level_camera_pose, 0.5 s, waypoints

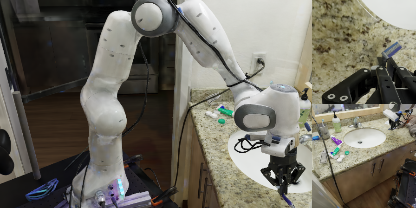R 400 682 683, 14 98 -13, 99 -13 6, 12. Camera 733, 0 48 88, 100 0 0
R600671421514598487599487506012

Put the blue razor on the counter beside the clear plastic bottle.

R598670421515598488599485507000
